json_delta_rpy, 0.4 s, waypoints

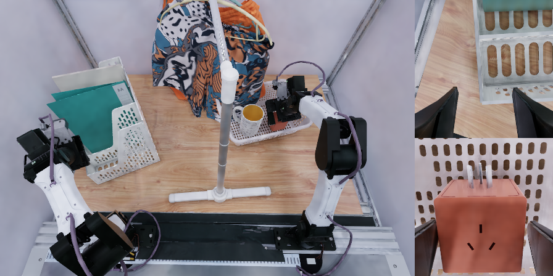R 465 -273 46, 46 13 -88, 26 -97 -1, 76. L 217 464 157, 62 24 -75, 36 -93 0, 45. Camera -111 12 858, 51 2 -86, 2 -100 -1

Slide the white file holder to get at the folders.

{"left": {"position": {"x": 0.9, "y": 13.9, "z": -21.2}, "rotation": {"roll": -1.1, "pitch": 2.1, "yaw": 3.4}}}
